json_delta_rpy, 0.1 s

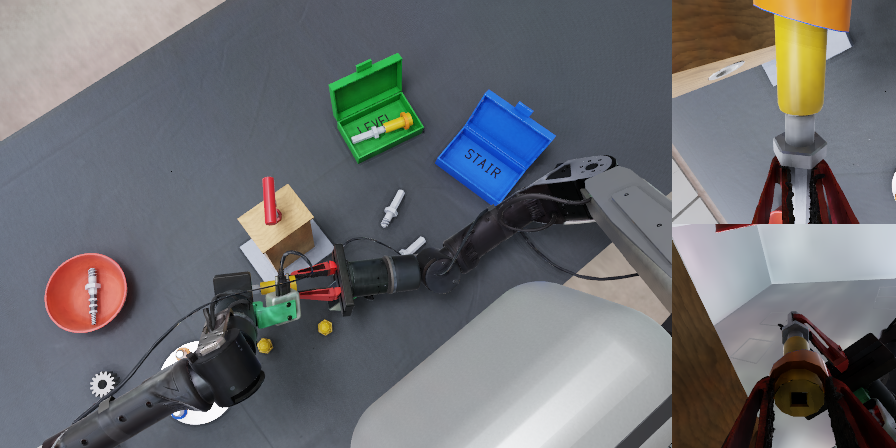R 360 24 127, 52 84 14, -85 49 21, 25. L 407 108 142, 46 -20 -86, -71 50 -49, 14. Camera 222 61 919, 21 -17 -96, -63 -77 0

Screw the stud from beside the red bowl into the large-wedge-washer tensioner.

{"right": {"position": {"x": 0.5, "y": -1.0, "z": -0.8}, "rotation": {"roll": 0.2, "pitch": 0.4, "yaw": -0.2}, "grip": 0.43}, "left": {"grip": 0.00}}
